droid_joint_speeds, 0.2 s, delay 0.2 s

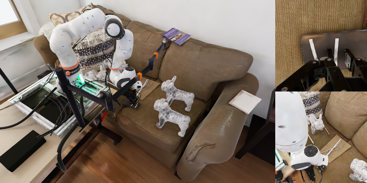R joints -44 65 -12 -126 -27 194 -21, 236 -349 50, -5 -8 -100, 3 100 -8, 25. Camera -531 -898 1138, 59 38 -71, 55 -84 0

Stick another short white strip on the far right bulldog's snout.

[-0.01, 0.05, 0.00, 0.05, 0.00, 0.00, 0.00, 0.72]
